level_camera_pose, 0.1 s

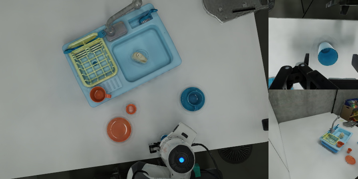R 119 1079 -123, 0 100 1, -99 0 -16, 79. Camera 1154, 0 100 7, 100 0 0
R530770219500600501401500484079

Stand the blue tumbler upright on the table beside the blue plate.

R530775221500600500401500484080
